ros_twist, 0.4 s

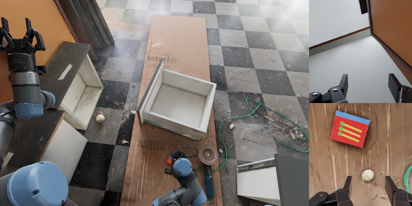R 363 -189 59, 0 -1 -100, 0 -100 1, 51. L 695 437 779, 82 18 55, -31 94 16, 61. Camera 256 -72 1091, 49 5 -87, 11 -99 0

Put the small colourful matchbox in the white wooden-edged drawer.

right_twist: {linear: {x: 0.000, y: -0.002, z: -0.006}, angular: {x: 0.00, y: 0.00, z: 0.00}}
right_gripper: {position: 0.038}
left_twist: {linear: {x: 0.000, y: 0.000, z: 0.000}, angular: {x: 0.00, y: 0.00, z: 0.00}}
left_gripper: {position: 0.060}
